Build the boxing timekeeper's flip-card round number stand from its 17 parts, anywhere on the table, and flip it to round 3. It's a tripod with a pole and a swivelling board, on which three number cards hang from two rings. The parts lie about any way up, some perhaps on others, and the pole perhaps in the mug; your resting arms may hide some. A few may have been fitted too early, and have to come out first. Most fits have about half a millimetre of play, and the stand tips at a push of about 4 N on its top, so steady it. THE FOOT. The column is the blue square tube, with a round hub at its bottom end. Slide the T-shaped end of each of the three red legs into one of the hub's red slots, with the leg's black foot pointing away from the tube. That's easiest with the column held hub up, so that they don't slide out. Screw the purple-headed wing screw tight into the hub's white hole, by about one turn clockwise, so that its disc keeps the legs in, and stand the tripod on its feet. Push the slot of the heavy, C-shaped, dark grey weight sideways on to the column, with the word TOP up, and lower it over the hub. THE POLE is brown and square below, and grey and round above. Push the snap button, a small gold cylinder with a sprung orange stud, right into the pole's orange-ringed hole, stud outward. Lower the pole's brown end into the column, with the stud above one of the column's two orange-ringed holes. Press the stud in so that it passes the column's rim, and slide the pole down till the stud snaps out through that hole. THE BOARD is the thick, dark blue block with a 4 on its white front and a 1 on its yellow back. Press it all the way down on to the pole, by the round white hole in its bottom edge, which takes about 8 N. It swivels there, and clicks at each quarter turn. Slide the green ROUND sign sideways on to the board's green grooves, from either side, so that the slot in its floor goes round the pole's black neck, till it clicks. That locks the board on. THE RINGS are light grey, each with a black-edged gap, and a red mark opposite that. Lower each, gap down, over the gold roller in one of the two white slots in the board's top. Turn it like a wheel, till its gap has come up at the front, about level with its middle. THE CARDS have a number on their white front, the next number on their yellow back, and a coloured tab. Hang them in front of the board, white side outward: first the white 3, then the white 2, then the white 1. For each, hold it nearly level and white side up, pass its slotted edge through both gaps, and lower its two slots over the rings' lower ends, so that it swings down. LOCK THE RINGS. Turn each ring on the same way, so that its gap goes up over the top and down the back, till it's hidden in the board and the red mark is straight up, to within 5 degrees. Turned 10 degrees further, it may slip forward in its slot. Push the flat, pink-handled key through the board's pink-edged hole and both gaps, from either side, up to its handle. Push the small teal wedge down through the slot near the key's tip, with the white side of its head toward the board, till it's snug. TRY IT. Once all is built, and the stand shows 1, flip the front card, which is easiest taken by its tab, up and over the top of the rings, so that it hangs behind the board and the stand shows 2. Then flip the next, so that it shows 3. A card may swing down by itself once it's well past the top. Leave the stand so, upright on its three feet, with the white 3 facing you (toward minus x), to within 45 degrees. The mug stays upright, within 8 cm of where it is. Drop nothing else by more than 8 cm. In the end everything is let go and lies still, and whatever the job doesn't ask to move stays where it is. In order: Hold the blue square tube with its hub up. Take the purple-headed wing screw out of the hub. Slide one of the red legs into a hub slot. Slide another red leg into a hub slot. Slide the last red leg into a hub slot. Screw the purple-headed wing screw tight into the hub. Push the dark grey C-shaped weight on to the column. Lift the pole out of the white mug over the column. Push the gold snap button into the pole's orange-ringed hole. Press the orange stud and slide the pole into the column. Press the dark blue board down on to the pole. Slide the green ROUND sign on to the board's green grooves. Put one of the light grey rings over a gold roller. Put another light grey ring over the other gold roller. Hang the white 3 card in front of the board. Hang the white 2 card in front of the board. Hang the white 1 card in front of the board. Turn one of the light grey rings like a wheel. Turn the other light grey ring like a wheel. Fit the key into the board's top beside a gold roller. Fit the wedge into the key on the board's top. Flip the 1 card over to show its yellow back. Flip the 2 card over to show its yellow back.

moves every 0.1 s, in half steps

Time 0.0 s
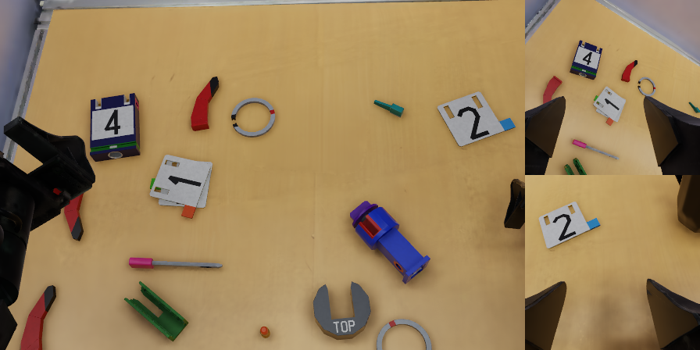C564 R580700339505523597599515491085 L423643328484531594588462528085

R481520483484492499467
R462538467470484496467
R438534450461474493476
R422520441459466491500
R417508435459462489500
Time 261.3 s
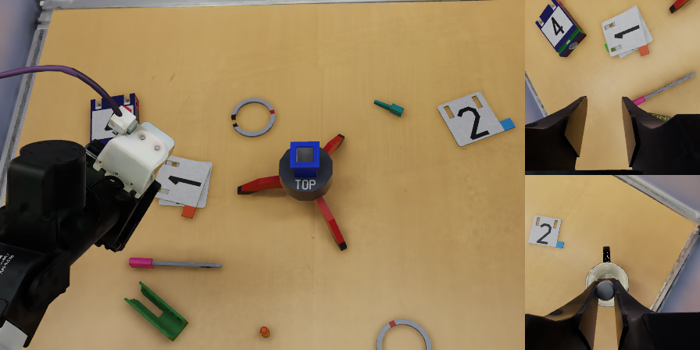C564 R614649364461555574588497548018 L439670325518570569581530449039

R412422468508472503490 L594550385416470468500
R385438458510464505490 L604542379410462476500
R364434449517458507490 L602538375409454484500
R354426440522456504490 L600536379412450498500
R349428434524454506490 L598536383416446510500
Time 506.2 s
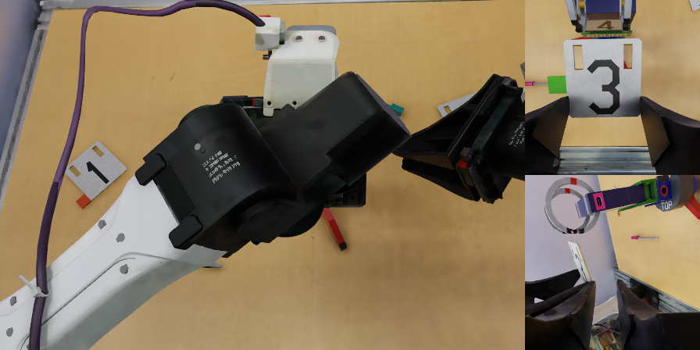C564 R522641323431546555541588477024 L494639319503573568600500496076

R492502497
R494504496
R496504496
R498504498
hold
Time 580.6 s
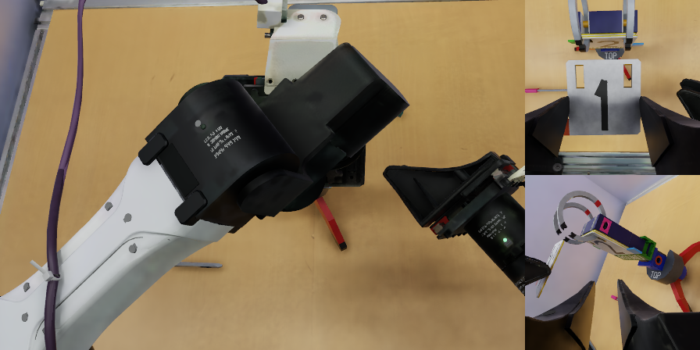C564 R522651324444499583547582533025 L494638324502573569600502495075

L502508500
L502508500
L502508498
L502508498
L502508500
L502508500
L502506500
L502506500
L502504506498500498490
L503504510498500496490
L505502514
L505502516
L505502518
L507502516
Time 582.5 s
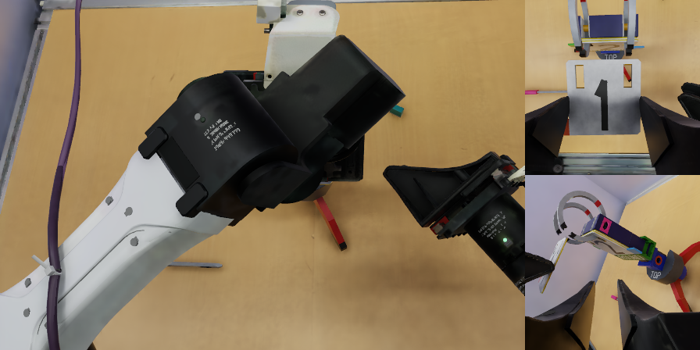C564 R522651324444499583547582533025 L494639325502573568600501495075

L509498507
L506500506
L504500502
hold
hold
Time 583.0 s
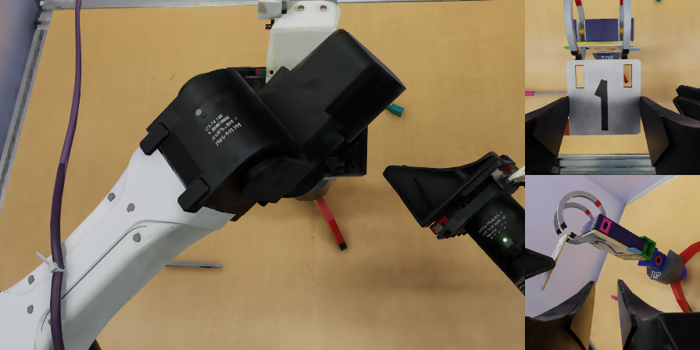C564 R522651324444499583547582533025 L495639326504573568600499495075

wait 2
L498498494
L495498488
L497498490
L499498490
L499500492
L499500492
L496502494
L492502497
L490502497
L488500497
L488494495
L488490495
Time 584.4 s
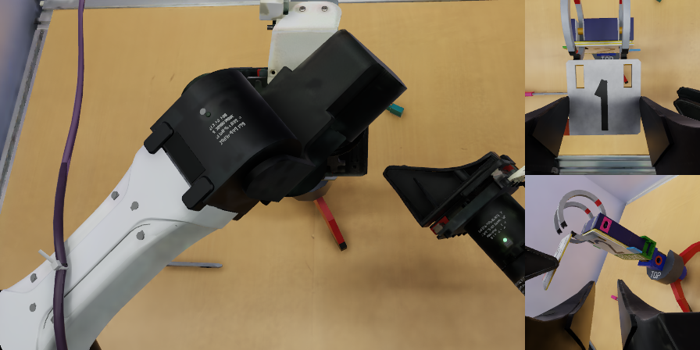C564 R522651324444499583547582533025 L495639327503573568600500496075

L490490495
L492490495
L492490497
L492492497
L492494497
L492496497
L492496497
L492496497
L492496497
L492496497
L492496495
L494496494
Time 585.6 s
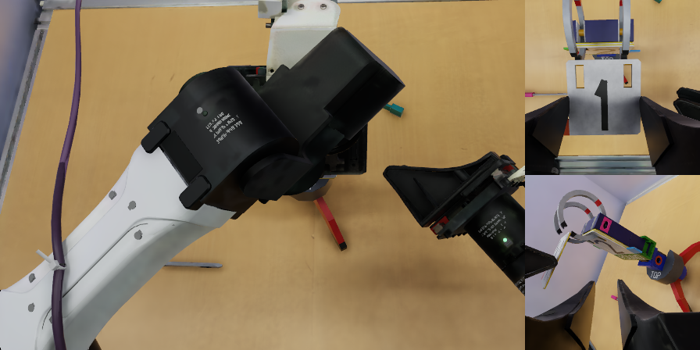C564 R522651324444499583547582533025 L495639327504573568600499495075

L494496494
L494496496
L496496496
L496496498
hold
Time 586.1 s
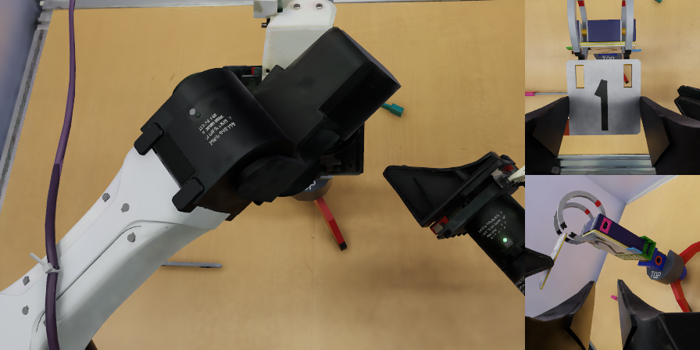C564 R522651324444499583547582533025 L494638326504573568600499495075

hold
L500504500
L500506500
L502504500
L502504500
hold
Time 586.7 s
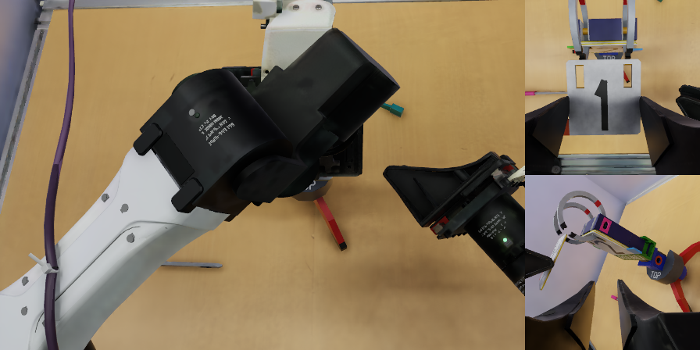C564 R522651324444499583547582533025 L494638326503573568600500495075

hold
L502500500
L502500498
L502502502
L500502504
L502500504
L502500504
L502500504
L502500504
L502500504
L502500504
L502500504
L502500504
L502502504
L502502502
L502504502
L504504502
L504504502
L506504496
L507506491500502498490
L509506489
L507506489
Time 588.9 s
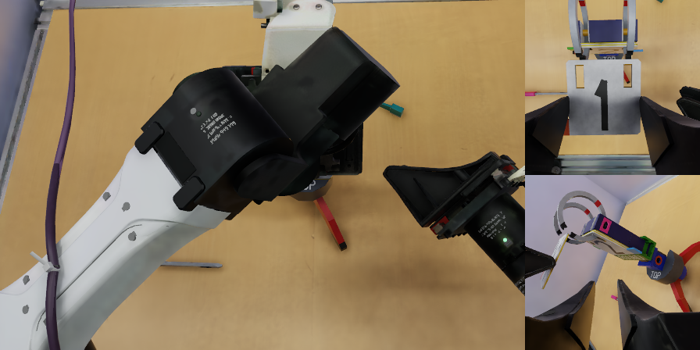C564 R522651324444499583547582533025 L494639326503573568600500495075

L505500490
L503498492
L503498492
L503498492
L501498492
L501496492
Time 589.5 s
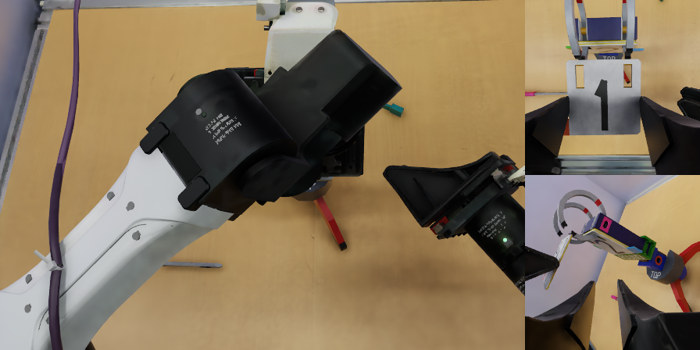C564 R522651324444499583547582533025 L494640326503573568600500495075

L499492492
L500492494
L500494496
L500496498
hold
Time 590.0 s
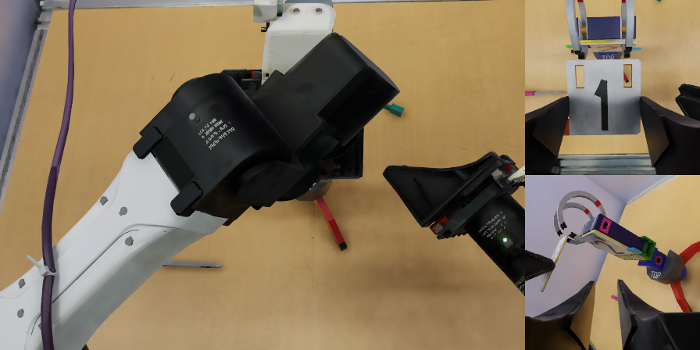C564 R522651324444499583547582533025 L494639326504573568600499495075

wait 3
L502500502
L502498502498498500490
L500498506
L499498512
L499506512
L499512510
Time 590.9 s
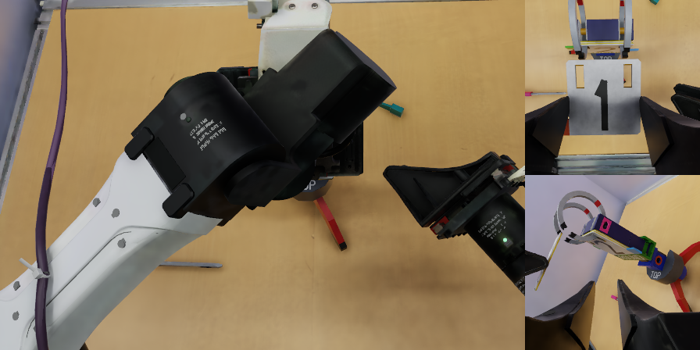C564 R522651324444499583547582533025 L494637326506572569600497495075

L501512508
L501512508
L501512508
L501512508
L501510508
L499508508
L496504504
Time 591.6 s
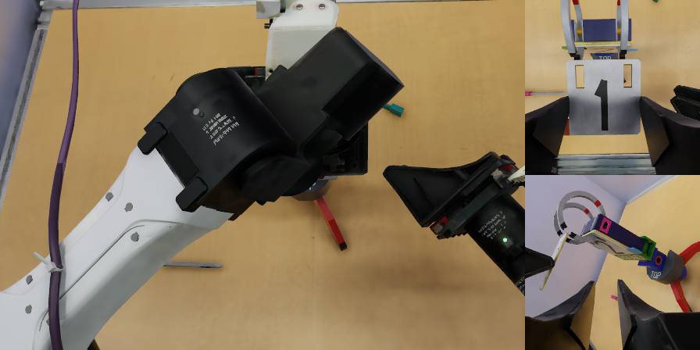C564 R522651324444499583547582533025 L495639326505574568600498496075

L494500502
L496498500
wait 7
L500496494
L499494490502500502490
L501494490
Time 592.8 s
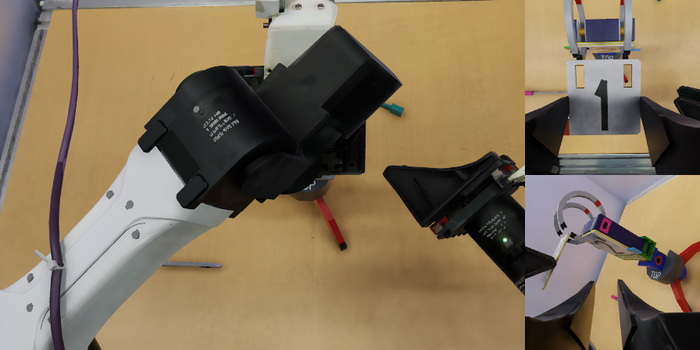C564 R522651324444499583547582533025 L494639326504574567600499495075

L501494492
L502496496
L502500498
L498502500
L494502502
L494502502
L496500500
L496498500
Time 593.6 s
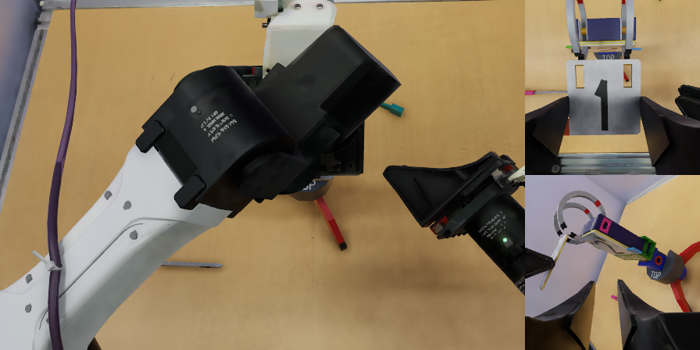C564 R522651324444499583547582533025 L494639326504574567600499495075

L496496500
L498494500
L500494502
L500496502
L500498502
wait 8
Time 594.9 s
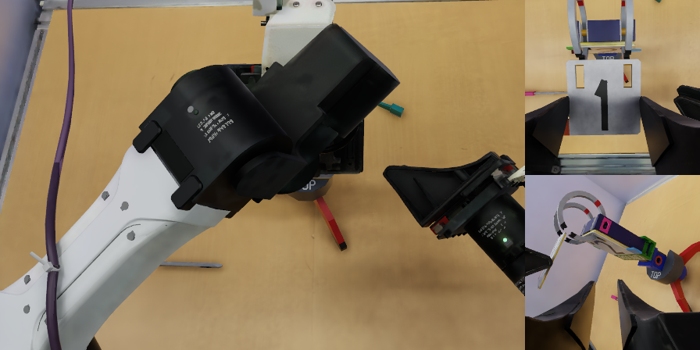C564 R522651324444499583547582533025 L494638326504573568600499495075

hold
hold
hold
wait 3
L502500504
L501502510
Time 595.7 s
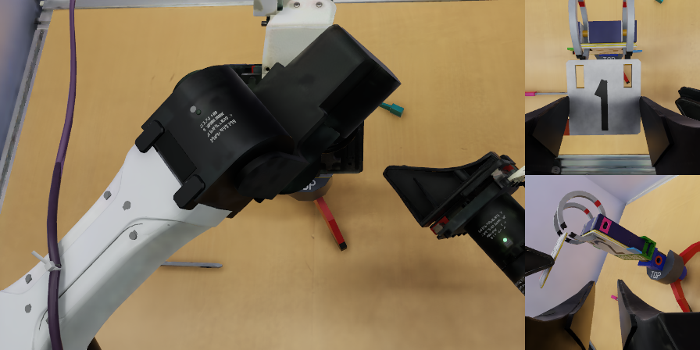C564 R522651324444499583547582533025 L494638327503573568600500496075

L503502514
L503502516
L501504516
L501502514
L503498510
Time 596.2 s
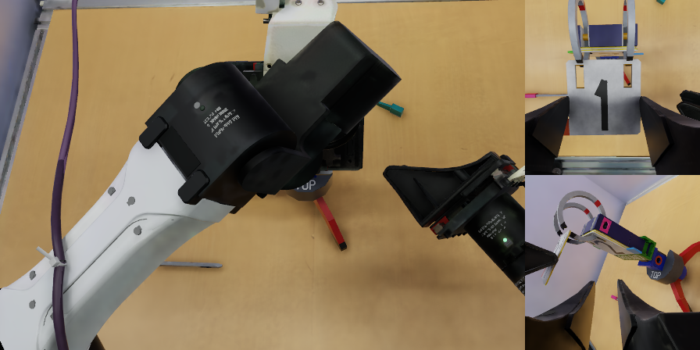C564 R522651324444499583547582533025 L494639328503573568600501495075

L503498508
L503498508
L502498506
L504498504
L504498500
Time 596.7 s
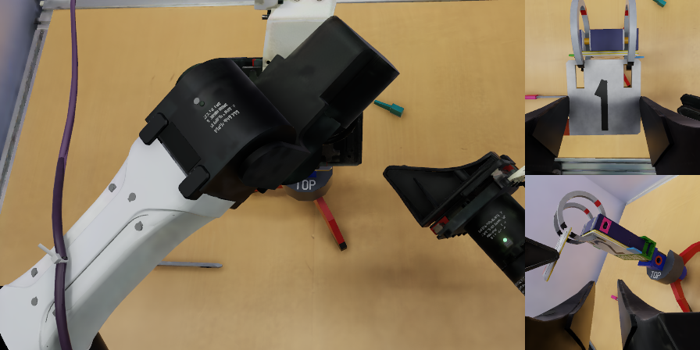C564 R522651324444499583547582533025 L494639329502573568600500496075

L504498498
hold
hold
hold
hold
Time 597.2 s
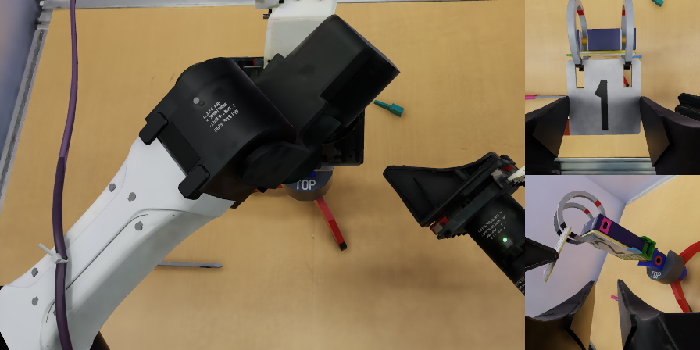C564 R522651324444499583547582533025 L494638329503573568600500495075

hold
L502498506502498500490
L503496512506498500490
L505496516510500499490
L503498516510500499490
L499504514508498501490
L489502509506498504490
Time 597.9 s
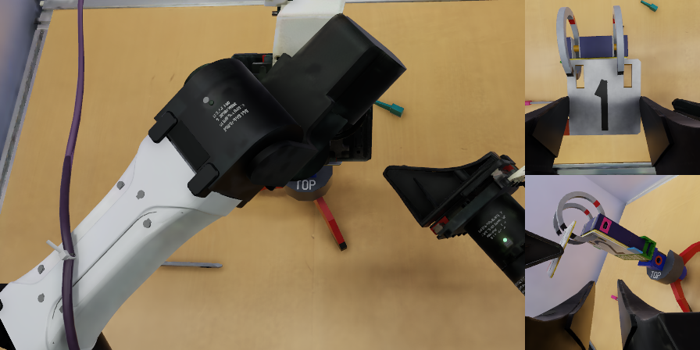C564 R522651324444498583547582533025 L497639331505572570600498494075

L484498503506496504490
L482496501504496504490
L482492499504496502490
L482492497
L482492499
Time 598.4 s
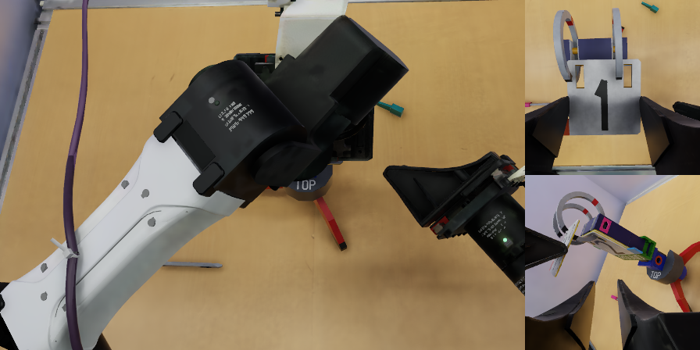C564 R522651324444499583547582533025 L497640331504571570600499494075

L482492499
L484492497
L488492499
L492494499
L496496500
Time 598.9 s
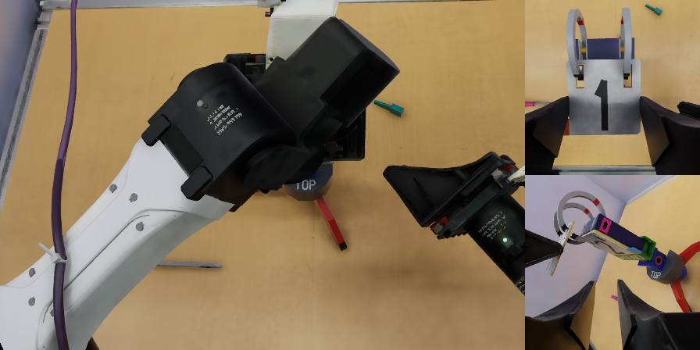C564 R522651324444499583547582533025 L495639331503570571600500496075

hold
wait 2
L504498506504500498490
L507494510508502497490
L511494511516500495490
L515492509526500492490
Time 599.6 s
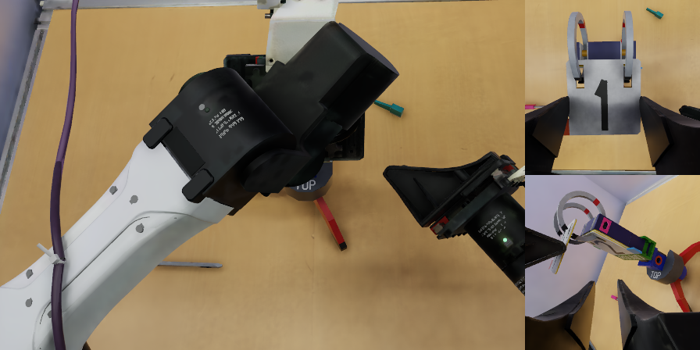C564 R522651324444498583547582533025 L494640332502568573600500497075

L514492505532500492490
L516490503536500492490
L520486503541502491490
L522486506543500491490
L521486509547500491490
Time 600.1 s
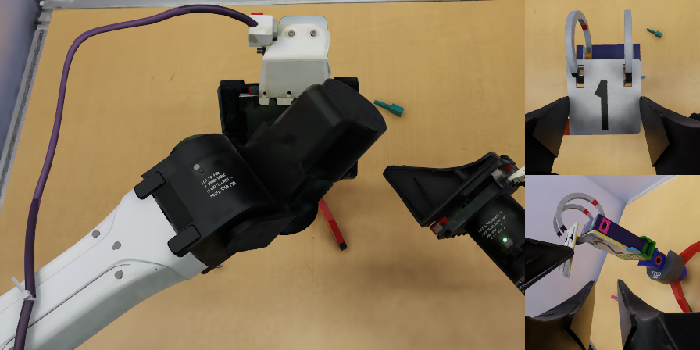C564 R522651324444499583547582533025 L493643332503553585600499497075

L521482511551498488490
L521484509553498488490
L518482505553498488490
L516482505551498490490
L516482503549498491490
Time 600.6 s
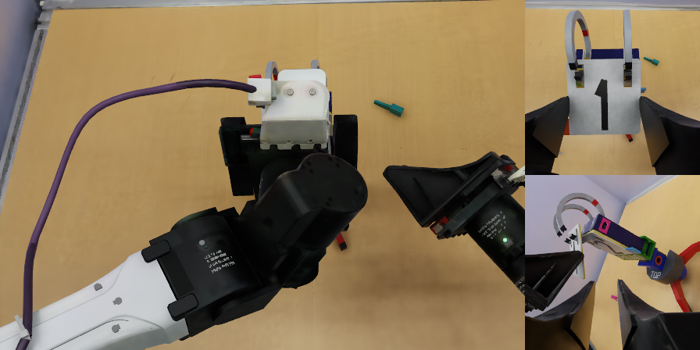C564 R522651324444498583547582533025 L493646331504528596600498496075

L514482503545500491490
L514480501543500491490
L512480501540500491490
L512478499540500491490
L510480499538502491490
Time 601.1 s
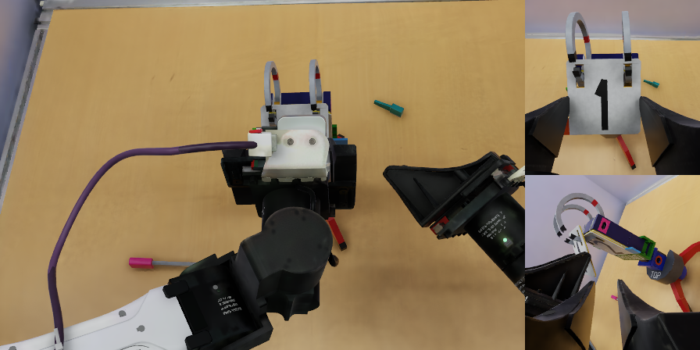C564 R522651324444498583547582533025 L493647332504506600600498496075

L510482499536502492490
L510490499534500494490
L512502501532500498490
L512512499526500500490
L512514499520502503490
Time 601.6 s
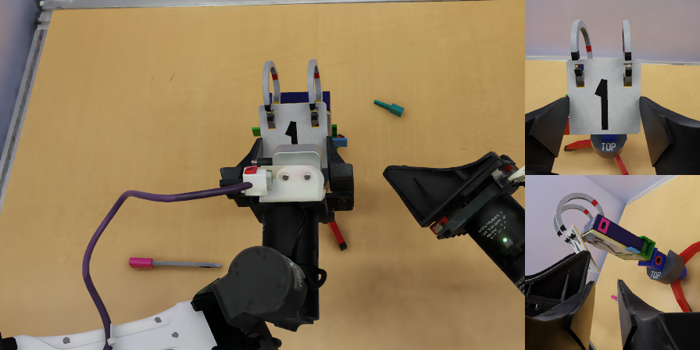C564 R522651324444498583547582533025 L493648332503488599600495496075

L512512497514504505490
L514516497509504507490
L516522497505504508490
L518528499503504510490
L518532499501504510490
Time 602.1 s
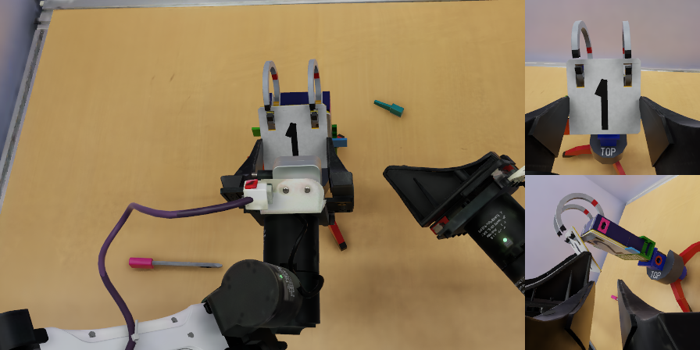C564 R522651324444498583547582533025 L493648332503483599600494496075

L518530499499506512490
L518530497499506512490
L518528497499506512490
L516528497499504512490
L518526499497504512490
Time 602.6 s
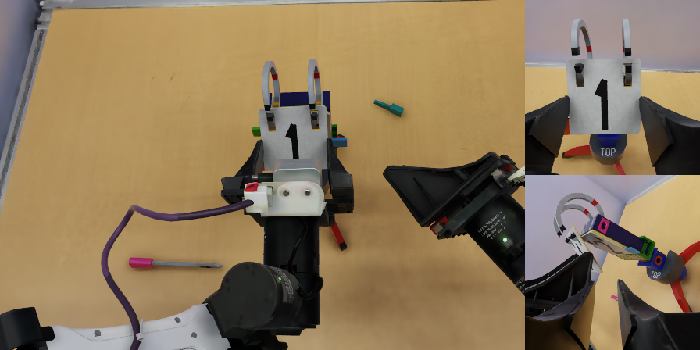C564 R522651324444498583547582533025 L493649332503482598600495496075

L518526499497504512490
L516524499497504510490
L512518499499504508490
L508510499
L508502499
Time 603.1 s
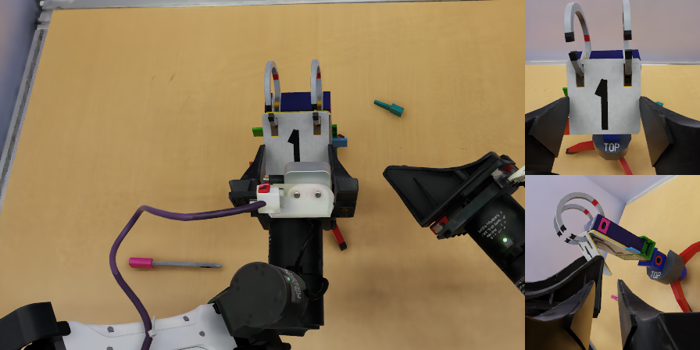C564 R522651324444498583547582533025 L493652332503484599600500497075

L506496498
L506496498
L506496500
L506496500
L506496500
L504496500
L502496498
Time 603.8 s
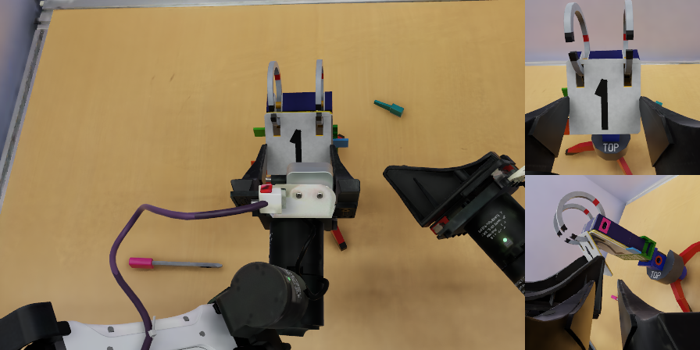C564 R522651324444498583547582533025 L494652332504484599600500496075

L502496498
hold
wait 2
L500498500500500498514
L500496500500500498510
L500496500500500498509
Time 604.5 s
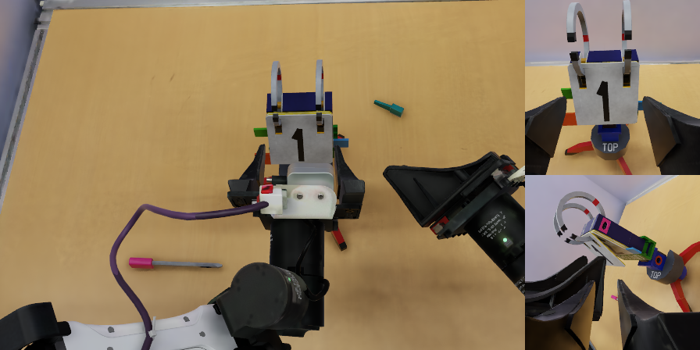C564 R522651324444498583547582533025 L494652332505484599600500495083

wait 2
L498496500
L500496500
L498496500
L498496500
L498496500
L498496500
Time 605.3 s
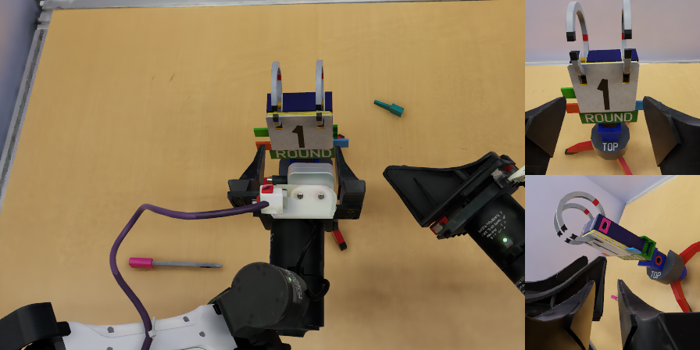C564 R522651324444498583547582533025 L494652332505484599600500495083

hold
hold
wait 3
L493498478502496498500
L485498459502492498500
L488498435506498504460
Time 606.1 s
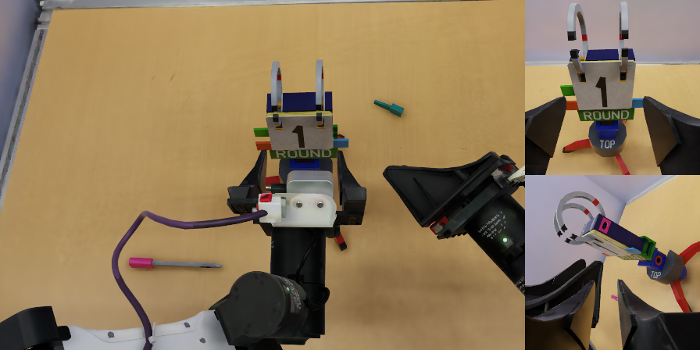C564 R522651324444498583547582533025 L495652328506483598600499494078

L487500423509502513460
L481496429523518543460
L476490439539532568484
L470488466548540585488
L477482484554548591500
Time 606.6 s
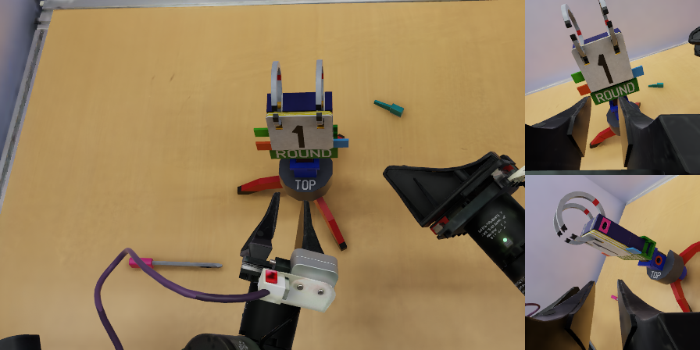C564 R522651324444499583547582533025 L491653316529475592593530479030

L482480501554548587500
L485492511554546587500
L493500509550544581500
L501508508547544577500
L502510506545544573500
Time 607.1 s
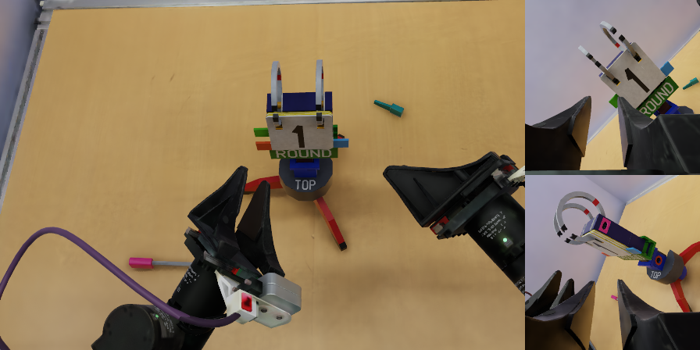C564 R522651324444499583547582533025 L482647320559467574567571478030

L500508506545542567500
L500506504546542563500
L500506502546542559500
L500504504548544557500
L498490504552544553500
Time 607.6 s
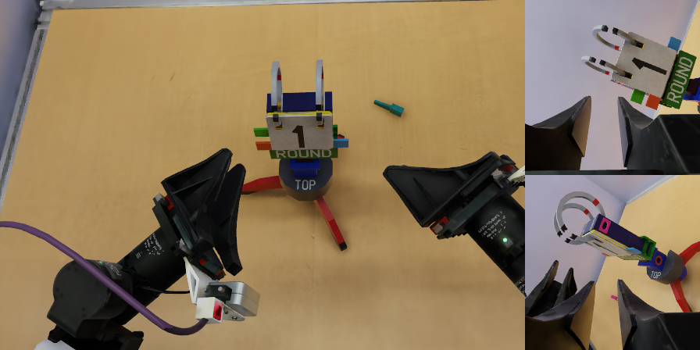C564 R522651324444499583547582533025 L477647324582475552535593489030

L499478510557548548500
L499476514559550548500
L495480520563554548500
L492478523567556546500
L497478538569558539500
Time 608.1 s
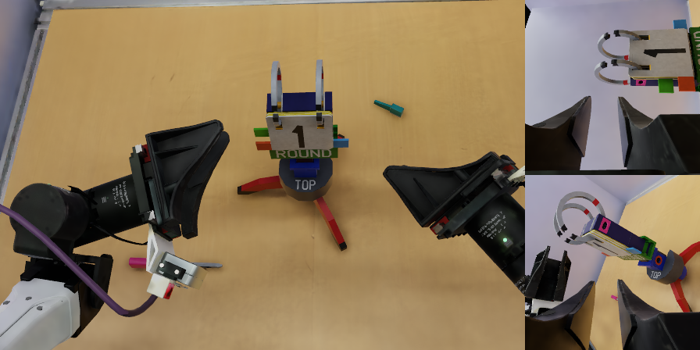C564 R522651324444498583547582533025 L474642331597488520509598516030

L502482554569560535500
L522488553552544525500
L533492548535528514500
L540494521520514507500
L541496515510506501500
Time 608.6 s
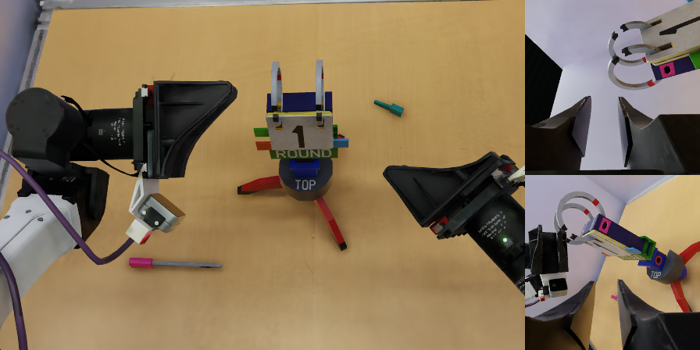C564 R522651324444498583547582533025 L478636338600498495504591542030

L531510516
L515514519
L504512526496492500500
L502512528496492500500
L502510528496492500500
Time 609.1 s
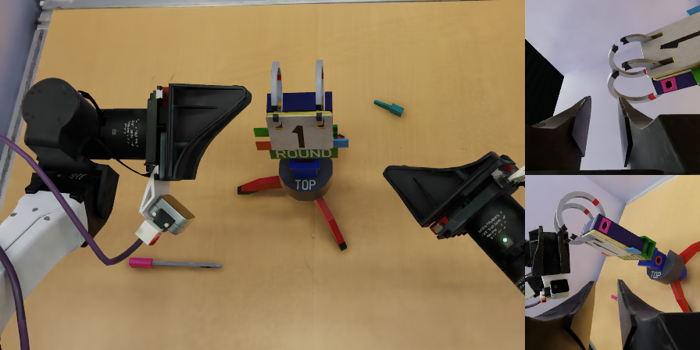C564 R522651324444499583547582533025 L481637337600498492505591542030

L502506526498492500500
L502506524498492500500
L501510518
L501508510
L500504504
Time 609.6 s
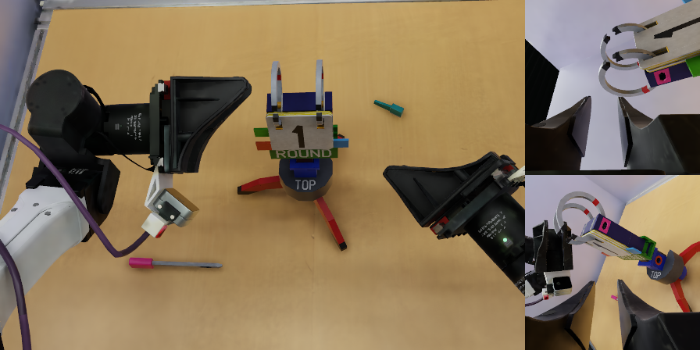C564 R522651324444499583547582533025 L481638340600498496503591541030

hold
L502496496
L502498496
L502498496
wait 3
L510498499502500500491
L522500501504498502490
L520500501502498502493
